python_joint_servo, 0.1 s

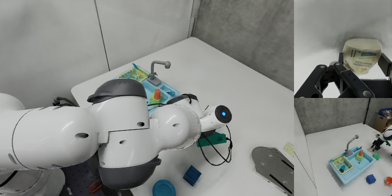R joints -43 72 33 -83 -16 150 -78, 697 -125 24, 20 34 -92, -88 48 -1, 62. Camera 191 -363 828, 41 53 -75, 79 -61 0
arm.servo_j([-0.752, 1.261, 0.568, -1.448, -0.277, 2.625, -1.367])
arm.gripper.move(0.062)

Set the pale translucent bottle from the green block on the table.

arm.servo_j([-0.770, 1.280, 0.592, -1.430, -0.271, 2.589, -1.407])
arm.gripper.move(0.087)
